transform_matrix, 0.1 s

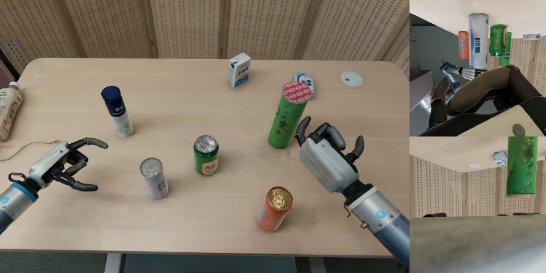R 362 -254 239, 84 -45 -31, 47 88 -1, 95, tips -22 72 133, -33 155 137, -38 86 86, -49 82 73, -63 83 57. L 318 258 130, 2 -99 -11, 100 2 0, 96, tips -1 68 138, 7 158 140, 18 81 83, 34 79 73, 50 85 61. Camera 2 0 704, 58 2 -81, 3 -100 0
right matrix: -0.272 0.472 0.839 0.362 0.140 0.882 -0.451 -0.254 -0.952 -0.006 -0.306 0.239; gripper: 0.095; thumb: -0.022 0.072 0.133; index: -0.033 0.155 0.137; middle: -0.038 0.086 0.086; ring: -0.049 0.082 0.073; little: -0.063 0.083 0.057
left matrix: 0.001 1.000 0.022 0.318 0.110 0.022 -0.994 0.258 -0.994 0.003 -0.110 0.130; gripper: 0.096; thumb: -0.001 0.068 0.138; index: 0.007 0.158 0.140; middle: 0.018 0.081 0.083; ring: 0.034 0.079 0.073; little: 0.050 0.085 0.061

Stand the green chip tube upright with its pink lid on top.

right matrix: -0.262 0.475 0.840 0.359 0.137 0.880 -0.455 -0.262 -0.955 -0.004 -0.295 0.243; gripper: 0.102; index: -0.034 0.155 0.137
left matrix: 0.001 1.000 0.022 0.318 0.111 0.022 -0.994 0.258 -0.994 0.003 -0.111 0.130; gripper: 0.102; thumb: -0.001 0.069 0.137
